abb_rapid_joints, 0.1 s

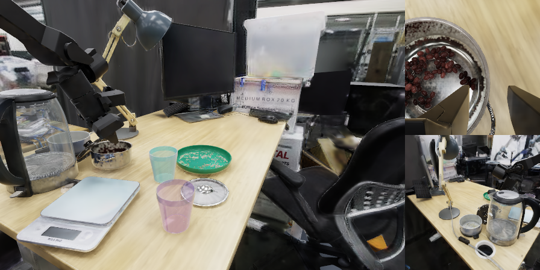R joints 13 118 88 -37 13 36, 474 76 104, 42 -12 -90, -41 -91 -6, 24. Camera 76 -378 316, 86 39 -33, 43 -90 3
MoveAbsJ [13.5,118.1,87.8,-36.6,12.5,35.8], vmax, fine, tool0;
g_MoveTo 23.8;

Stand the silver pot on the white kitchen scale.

MoveAbsJ [12.9,121.8,86.4,-31.5,12.2,35.1], vmax, fine, tool0;
g_MoveTo 24.1;
